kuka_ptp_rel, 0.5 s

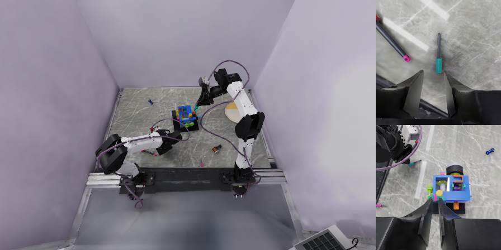R joints 15 117 125 -82 -65 -72, 363 -62 276, -13 91 -40, 99 14 0, 11. L joints -54 84 48 -54 -30 -88, 173 158 49, 40 30 -87, 57 -82 -2, 37. Camera -196 22 937, 53 -3 -85, -2 -100 2

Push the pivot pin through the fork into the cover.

R: PTP_REL {A1 0.00, A2 0.00, A3 0.18, A4 0.00, A5 0.13, A6 0.00}
R: GRIP(0.0)
L: PTP_REL {A1 0.17, A2 1.60, A3 -2.73, A4 4.56, A5 0.00, A6 0.20}
L: GRIP(38.2)
